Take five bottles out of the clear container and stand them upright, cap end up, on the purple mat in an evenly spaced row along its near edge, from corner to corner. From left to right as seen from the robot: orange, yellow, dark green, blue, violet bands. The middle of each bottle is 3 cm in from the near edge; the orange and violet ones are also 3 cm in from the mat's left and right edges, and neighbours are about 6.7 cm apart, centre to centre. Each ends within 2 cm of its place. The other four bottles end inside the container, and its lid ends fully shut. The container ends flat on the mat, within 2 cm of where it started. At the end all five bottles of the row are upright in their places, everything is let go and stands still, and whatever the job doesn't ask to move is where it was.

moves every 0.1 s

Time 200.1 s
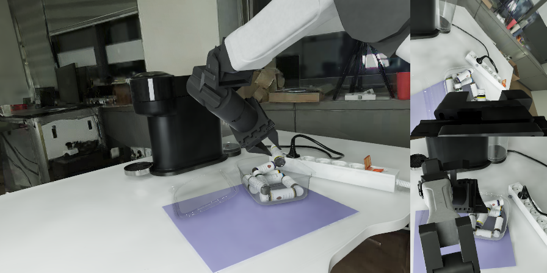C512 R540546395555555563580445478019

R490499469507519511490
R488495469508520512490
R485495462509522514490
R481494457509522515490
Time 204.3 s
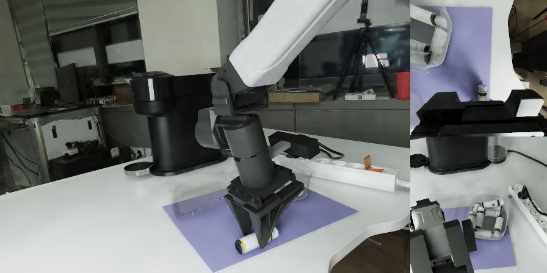C512 R520572353523597512547500412042

R490497500490497524500
R491497501492497520500
R493496502493497519500
R494496502493498519500
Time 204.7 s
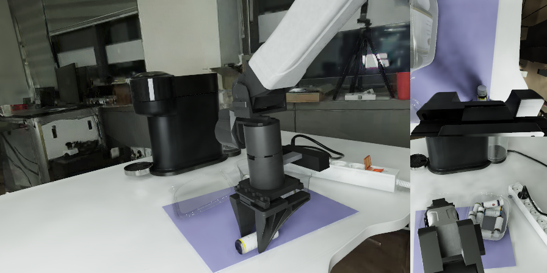C512 R519573352505600502548499412042

R498497504494499516500
R502498505496500512500
R502498501497499507500
R503499496496499503500
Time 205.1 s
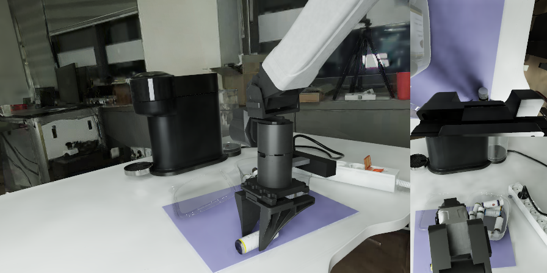C512 R519573353495600497547500412042

R503499495497499502500
R504499496
R505500496
R504499498
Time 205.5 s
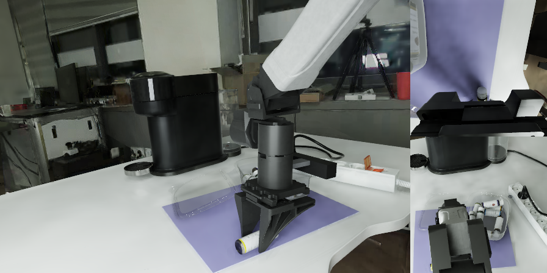C512 R519573352494600496548499412042

R504498499
R504498500
R504498500
R504498500
R504498500
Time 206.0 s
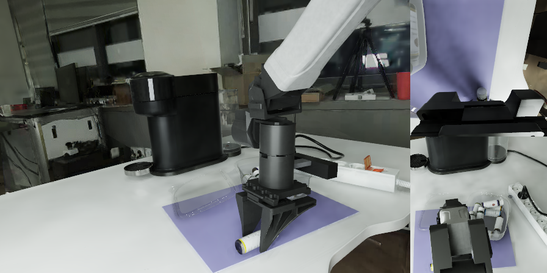C512 R520573352493600495548499412042

R502499499
R501499498
R500499498
R500499498
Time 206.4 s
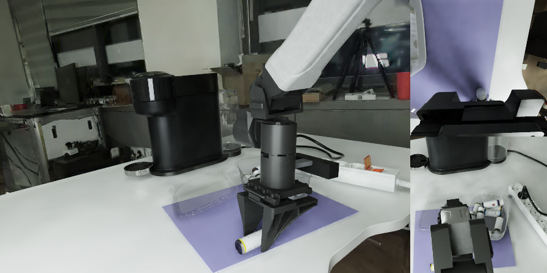C512 R520573352493600495548498412042

hold
hold
hold
hold
hold
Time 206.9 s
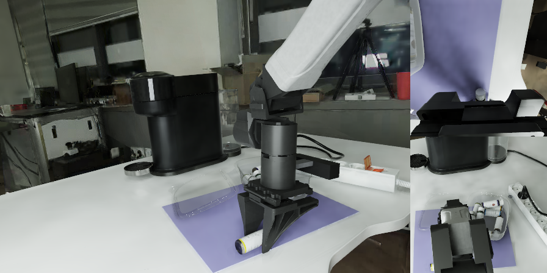C512 R520573351494600494548498412042

R499498501500500500468
R499498501500500500468
R499498501500500500480
R499498502501500500490
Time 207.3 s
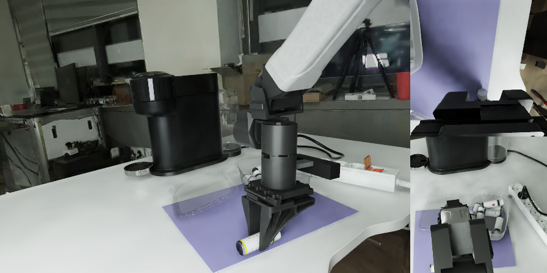C512 R521573351494600493548497412020

R499498503501500500490
R499498503501500500490
R496490508508496501490
R492482514515491502490
R492475516521487503490
R492472517525483503490
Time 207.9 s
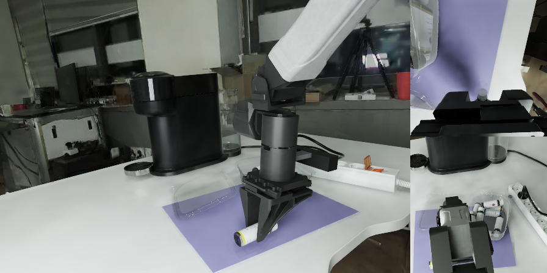C512 R520569352492600499552504415020

R494475514526481502490
R496479513526480501490
R498482513526480501490
R498483514526481501490
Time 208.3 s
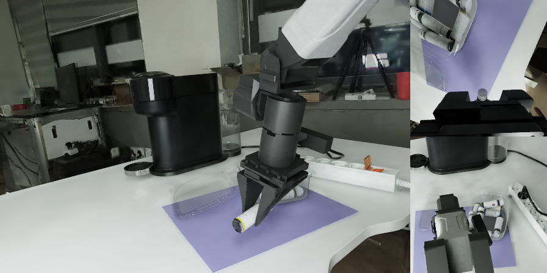C512 R519561352485597519567524430020

R496484515527481502490
R495485515527480503490
R495486516527480503490
R495486517527480503490
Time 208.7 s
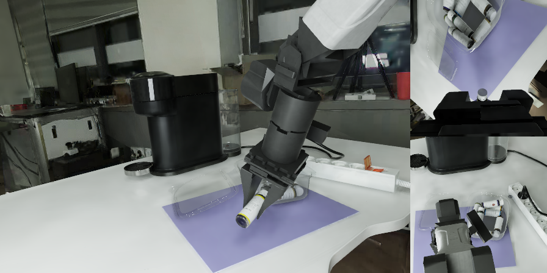C512 R519558353477591534578538450020

R494485517528480503490
R494484516528481504490
R494483515528481504490
R493482514528480504490
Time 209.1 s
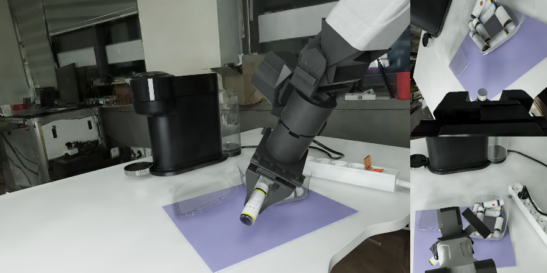C512 R520556354468582548584548474020

R491481513528479505490
R491480512528479505490
R491480512528479505490
R492479512527479505490
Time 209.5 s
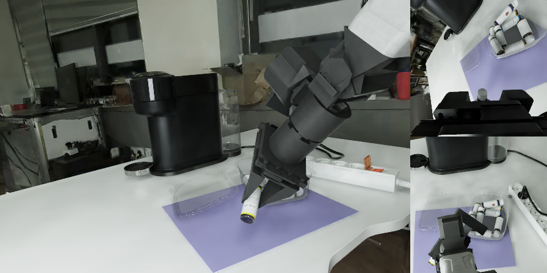C512 R518554354455570555585552502020

R494485512526479505490
R494490510525479504490
R495493508525479504490
R494494507526479505490
